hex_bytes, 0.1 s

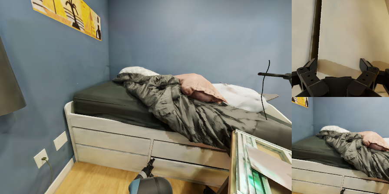R 176 916 620, 61 13 78, -2 99 -15, 85. Camera 1141, 4 35 94, 99 -11 0

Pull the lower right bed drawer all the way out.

8178037DB800800800003
